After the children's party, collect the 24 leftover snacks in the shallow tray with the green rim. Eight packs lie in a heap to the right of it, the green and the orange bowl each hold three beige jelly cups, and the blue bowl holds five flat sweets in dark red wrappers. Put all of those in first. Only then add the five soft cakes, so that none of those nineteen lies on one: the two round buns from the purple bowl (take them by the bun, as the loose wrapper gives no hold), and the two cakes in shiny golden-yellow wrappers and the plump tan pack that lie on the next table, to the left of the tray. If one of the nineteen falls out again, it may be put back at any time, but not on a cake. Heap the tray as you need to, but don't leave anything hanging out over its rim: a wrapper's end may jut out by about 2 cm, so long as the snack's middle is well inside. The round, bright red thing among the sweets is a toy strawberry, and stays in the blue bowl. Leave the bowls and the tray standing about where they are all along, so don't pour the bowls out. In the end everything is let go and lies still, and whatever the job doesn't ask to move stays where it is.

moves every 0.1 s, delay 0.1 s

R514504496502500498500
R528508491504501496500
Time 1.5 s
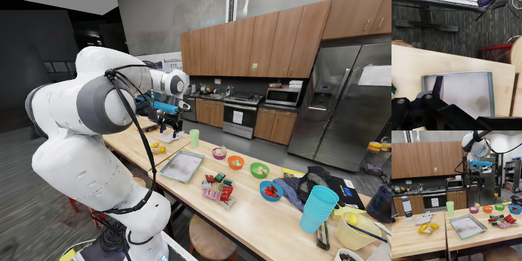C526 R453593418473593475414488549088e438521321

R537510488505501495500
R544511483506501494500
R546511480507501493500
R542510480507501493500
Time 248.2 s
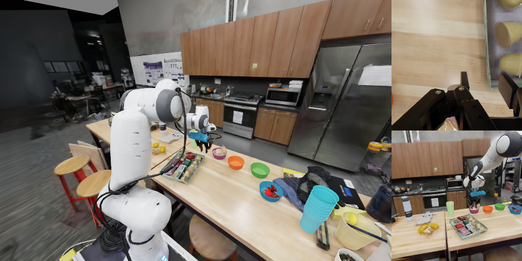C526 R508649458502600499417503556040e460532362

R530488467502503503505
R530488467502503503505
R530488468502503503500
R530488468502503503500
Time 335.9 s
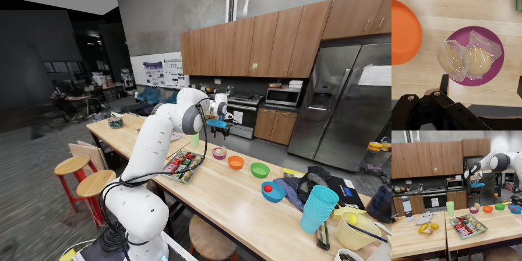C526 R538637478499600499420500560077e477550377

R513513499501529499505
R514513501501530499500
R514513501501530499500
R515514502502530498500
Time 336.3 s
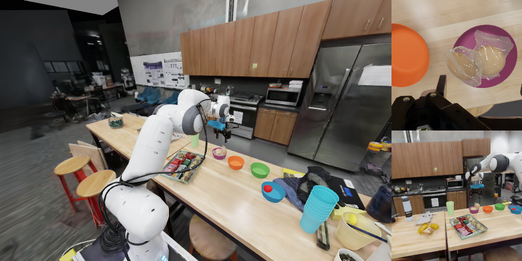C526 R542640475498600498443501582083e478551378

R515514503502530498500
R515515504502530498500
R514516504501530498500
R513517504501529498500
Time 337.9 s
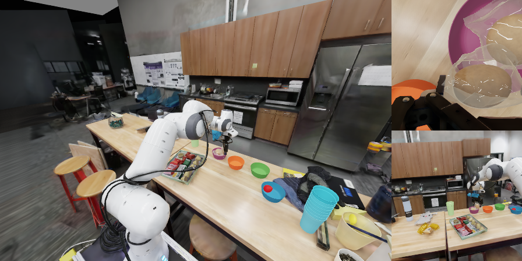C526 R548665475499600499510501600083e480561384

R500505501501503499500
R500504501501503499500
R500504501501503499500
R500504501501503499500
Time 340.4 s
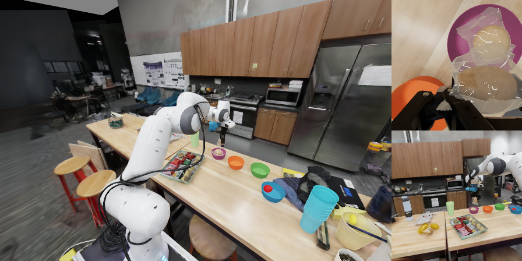C526 R543646476499600500512501599058e476553381

R508495501
R508497501
R508497502
R506497503
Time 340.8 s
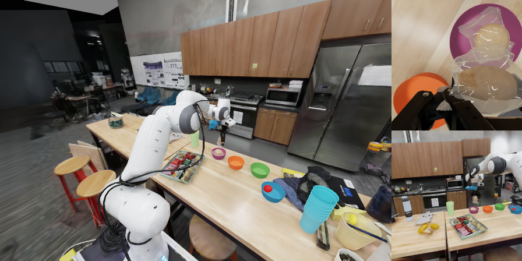C526 R543644475500600499513501599057e475552380

R505497504
R503498504
R502500503
R501501502
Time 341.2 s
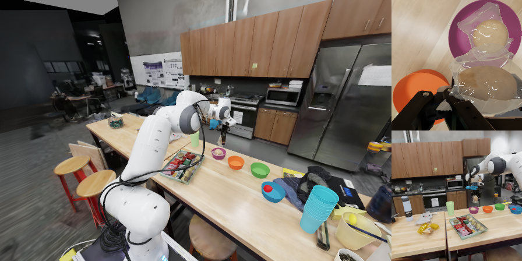C526 R544643476501600499513501599057e476552380

hold
hold
hold
hold
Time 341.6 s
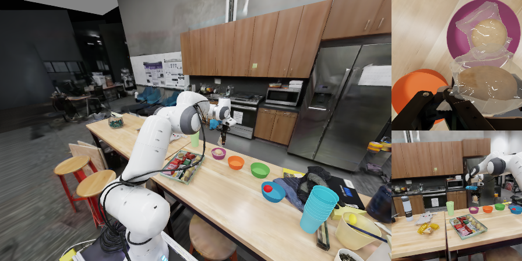C526 R545643477501600499513501599057e476553381

hold
R485499497499493503490
R470499495497486506490
R457499494496480509490
R449497493496477510490
R446495492497476510490
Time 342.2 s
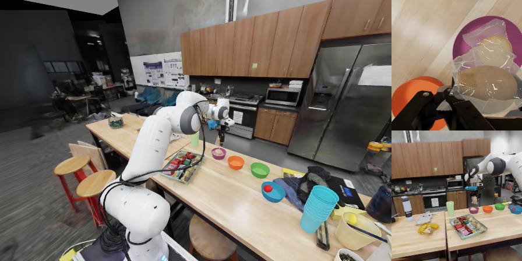C526 R536644476495600494498506600057e475552381

R445494490497475510490
R444495487496475510490
R444496485496475510490
R445496485496475510490
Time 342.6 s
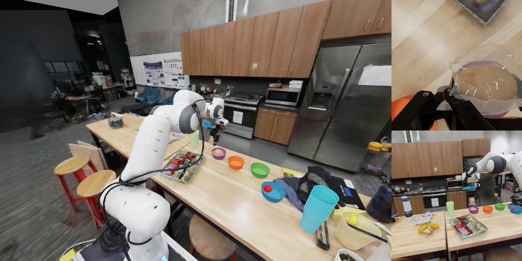C526 R523644475488599489476508597057e473551381

R446497484496475510490
R447497484496475510490
R447497484496475509490
R447497484496475509490
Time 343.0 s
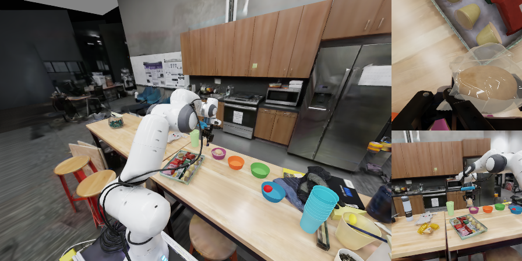C526 R506644473480596479451509586057e470550381

R447497485496475509490
R448498485496475509490
R449499485496475509490
R452507485496475509490
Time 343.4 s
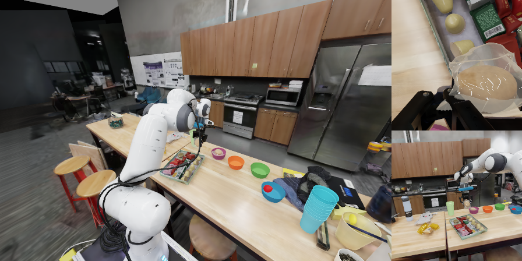C526 R491643471478592469431508572057e467550383

R455515486496475510490
R464528488496475510490
R472538491495475510490
R482546494496481508490
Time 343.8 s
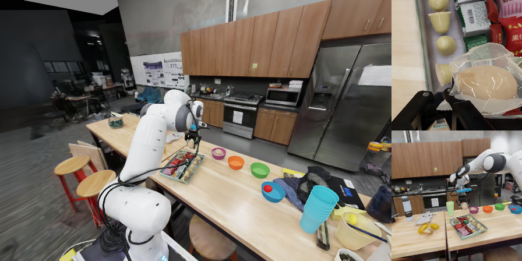C526 R480649468478589459415503553057e465552385

R489550497498487506490
R494544501500492504490
R497538505502495502490
R498528507503497501490
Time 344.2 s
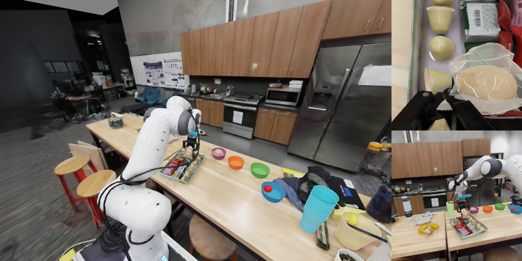C526 R477661465478585453411502545057e466557389

R498520508503497501490
R498512508503498500514
R498507508504498500512
R497504507504498500512
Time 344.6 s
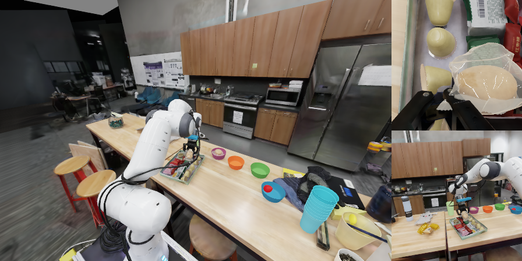C526 R477667465478585453410501544062e467560391

R497503507503498500507
R497502506503498500500
R497502506503498500500
R497502504503498500500
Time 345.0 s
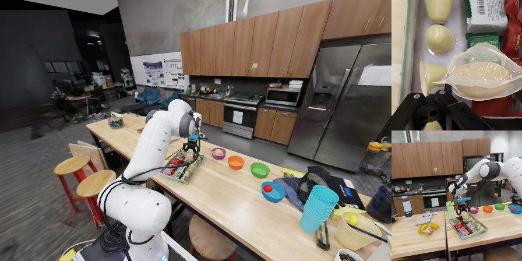C526 R477667466478586453410501544069e467561391

R498502502
R498502500
R499501498
R499501497
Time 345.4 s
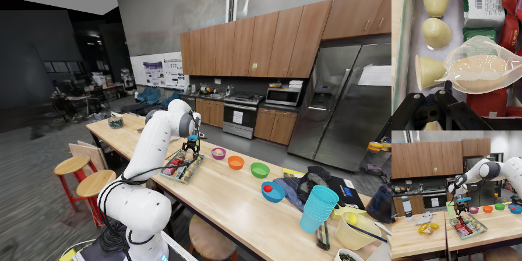C526 R477667468479587455409500542069e466560391

R500481497
R500460497
R506442499502503499500
R511429499504506497500
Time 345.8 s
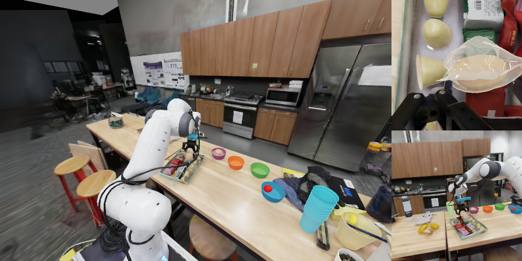C526 R477664468480587456409500542069e466559390

R526433502506509495500
R538442503507512494500
R544459502506513494500
R546473504506513495500
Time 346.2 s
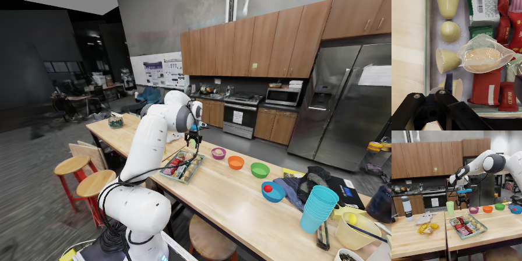C526 R485646471483592464412501547069e466551384

R540483506506512495500
R540487511506512495505
R540487513507512495505
R538486513507511495500
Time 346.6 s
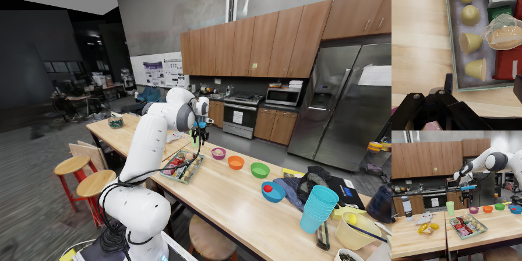C526 R500641472485595473417503556075e468549381

R540485514507511495500
R542484514507512495500
R539485514507511495500
R541486514507511495500
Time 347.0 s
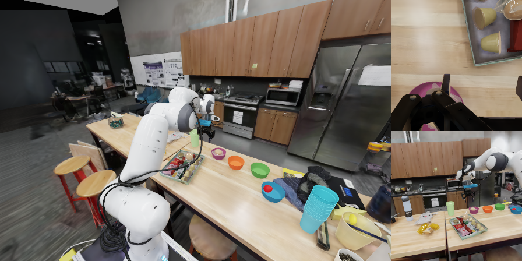C526 R512637475489598482422503563075e471549380

R543487515507511495500
R541488515507511496500
R543490517507511496500
R542492517507511496500
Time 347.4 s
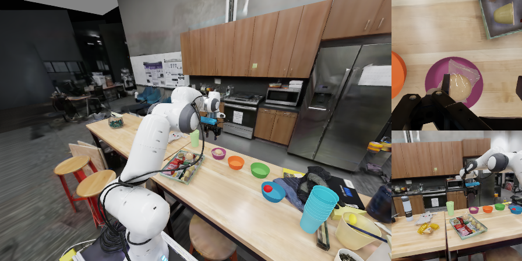C526 R525633478494599489428503569075e473550379

R539494517507511496500
R529496515505509497500
R523501513504508498505
R519504513503507499505
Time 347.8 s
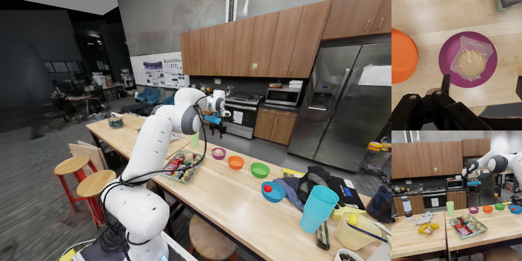C526 R534632480498600495432502574075e476552380

R518507512503506499500
R517507510503506500500
R515506509503505500500
R514504508503505500500
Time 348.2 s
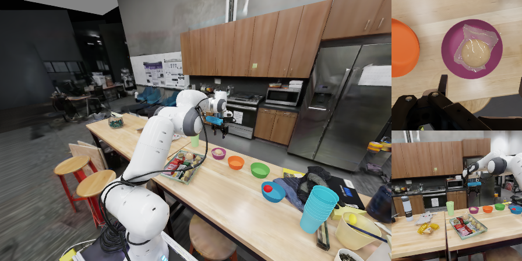C526 R539634482500600497434502575080e477554381

R512503508503505500500
R512503508502505500500
R511503508502505500500
R509502507502505501500
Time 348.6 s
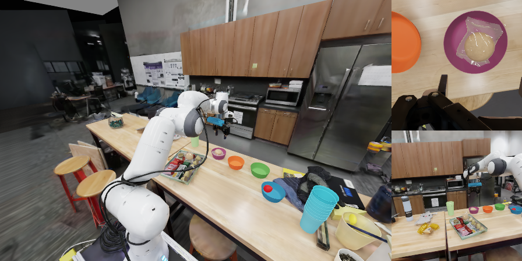C526 R541635482501600499435502576080e478555381

R506501506502504501500
R504500506501504501500
R503500505501504501500
R503499505501504501500
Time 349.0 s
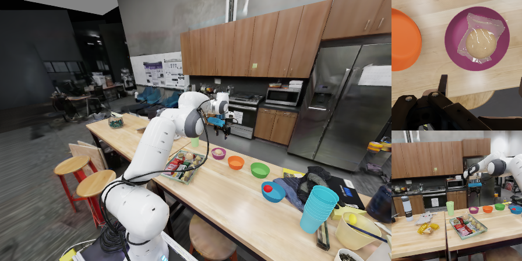C526 R542636483501600499436501577080e478556382

R502500505501504501500
R502500504501503502500
R501500503
hold
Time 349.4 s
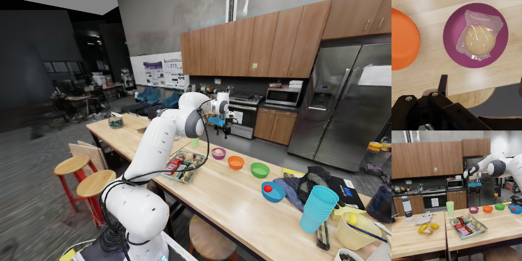C526 R543636484501600501438500579080e479557382

hold
R498499498
R498499498
R498499498
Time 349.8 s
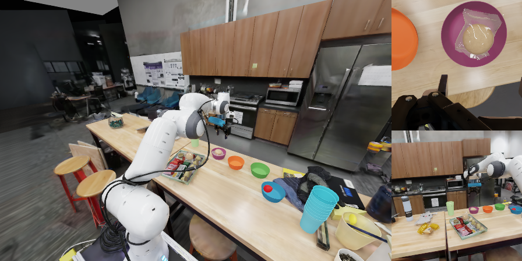C526 R543636484500600500439500579080e479558383

R499500498
hold
hold
R495514497
R491528494
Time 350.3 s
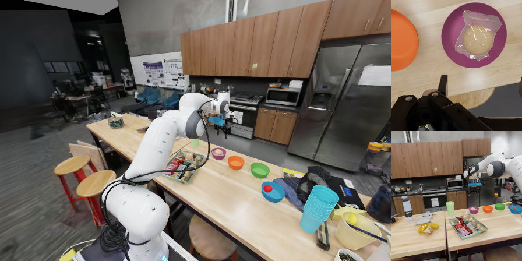C526 R543636484500600500439500579080e479558383

R488539493
R487546494
R486548495
R486546496
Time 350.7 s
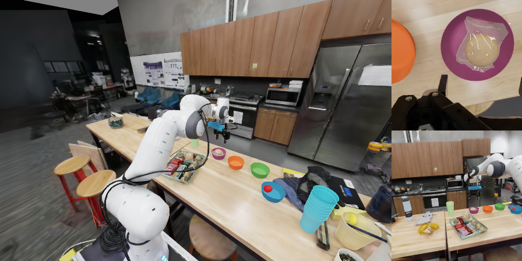C526 R541648482499600499439500579080e479558383

R489546497
R492547498
R494545500
R496540501
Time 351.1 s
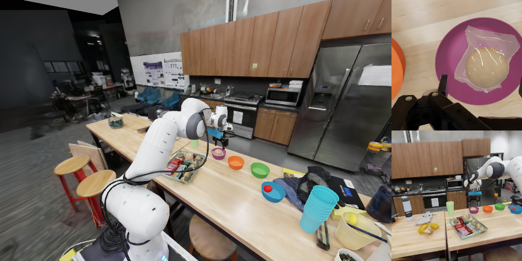C526 R539660481498600498439500579080e479560384

R496535502
R496527502
R496521503
R496512503
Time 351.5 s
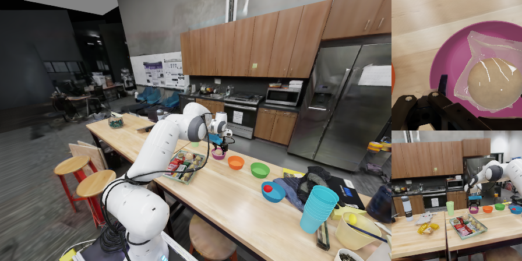C526 R539671481498600498439500579080e480564386

R496506503
R497502503
R497501502
R496501501
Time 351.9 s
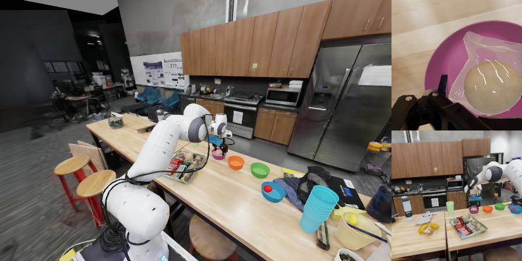C526 R539673481499600499439500579080e481565386

R496500499
R497499498500500499460
R498497498500500499460
R499496498500500500460
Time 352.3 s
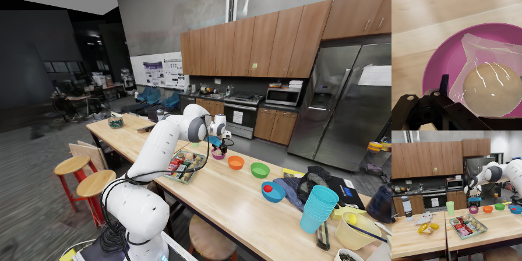C526 R538674482500600500439500579072e480564386

R500496497500499500460
R501498497499499500460
R501499498499499500460
R502500499499499500460
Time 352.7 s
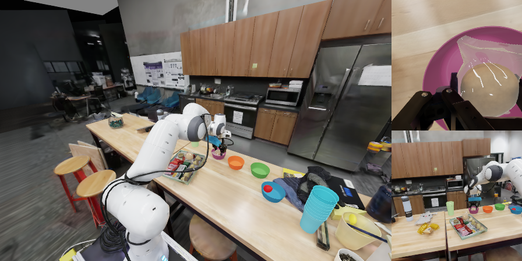C526 R538673482500600500439499579059e480563386

R502500499499499500460
R502500499
R502500499
R502500499
R502500499
R501493498
R501486498
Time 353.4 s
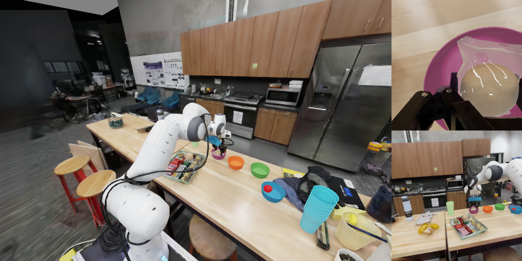C526 R538673481500600500438500579059e480563386

R500473498
R499463497
R498456497
R498453497
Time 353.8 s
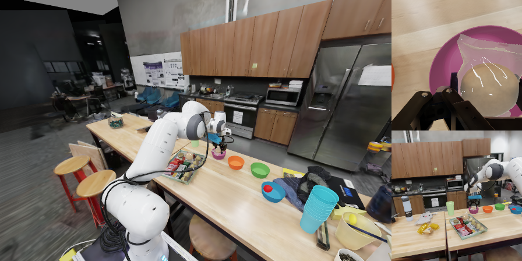C526 R538666481500600500438500579059e479560384

R499454497
R499455498
R500456499
R500457500
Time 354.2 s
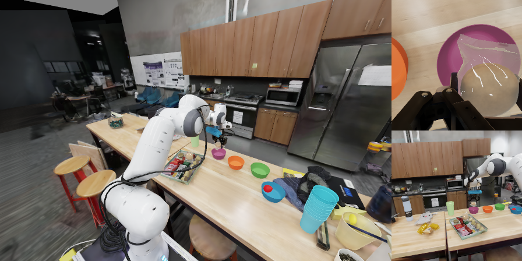C526 R537650480500600500438500579059e477554381

R501470501
R501484501
R502495502
R502501502
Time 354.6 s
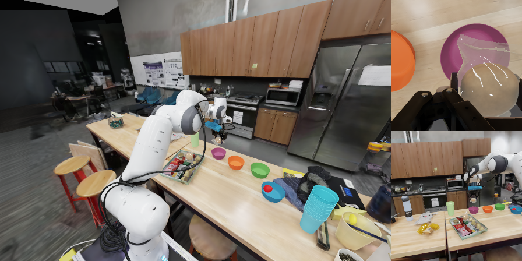C526 R537642480500600500438500579059e476551379

R502502502
R502502503
R502502503
R502502503
R502502503
R502501503
R501501502
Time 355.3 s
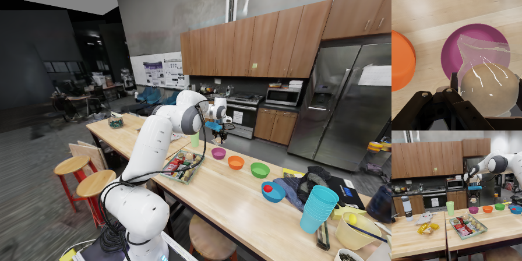C526 R537643480500600500438500578059e476552379

hold
hold
hold
hold
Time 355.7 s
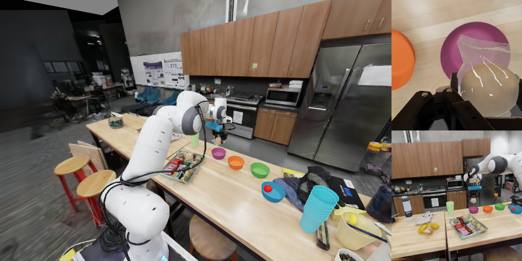C526 R537643480500600500438500578059e476552380

R487499492500498500490
R474500485500496500490
R462500477500495500490
R453498471501494499490
R449496467502493499490
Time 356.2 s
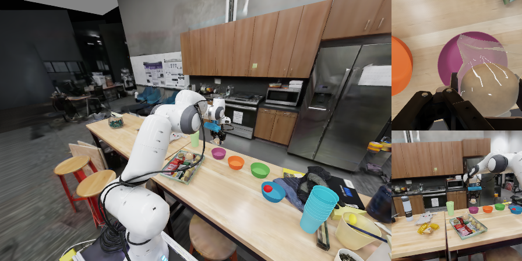C526 R531644478499600498435501576059e473548378

R448495464502492499490
R448495461502492499490
R449496460502493499490
R450497460502493499490
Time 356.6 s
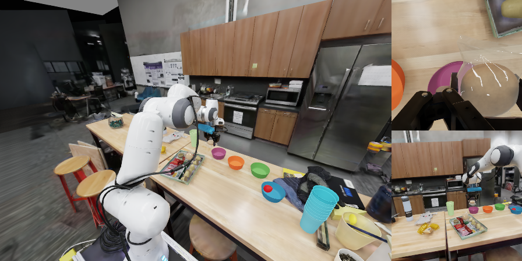C526 R520644472499600498430501571059e468541372

R450497461503493499490
R450497461503492498490
R451497461503493498490
R451497461503493498490
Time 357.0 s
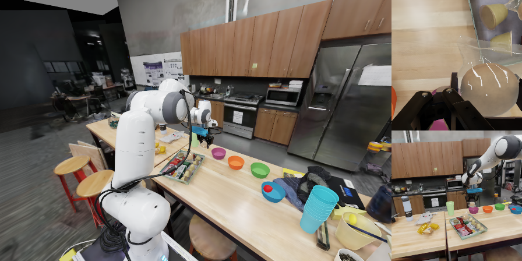C526 R505643464499600498424500565059e461533363

R451497461503493498490
R452498462503492498490
R453498462503492498490
R453498462503493498490
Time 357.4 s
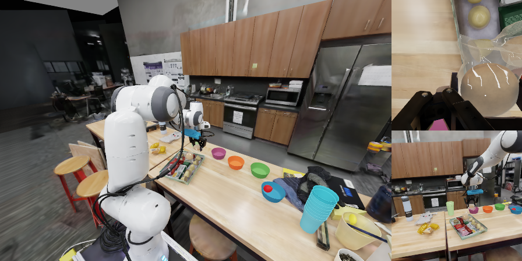C526 R492643456499600498420500559059e456528355

R454498463503493499490
R454498463503493499490
R454499463503493499490
R455501464504493499490
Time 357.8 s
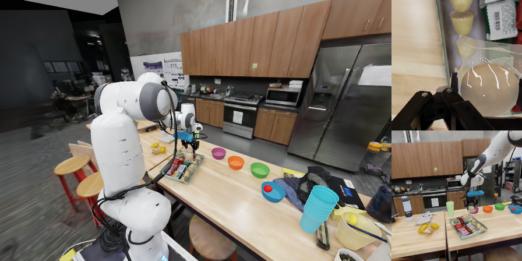C526 R480643449499600497416501554059e451525349

R458510466504493499490
R461520468504494500490
R464526470504494500490
R473535476504495500490
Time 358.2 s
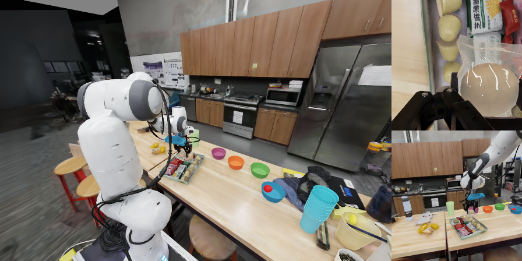C526 R468648441500600497411502546059e447523343

R481541482504496500490
R488544487503497500490
R493543491503498501490
R496540495
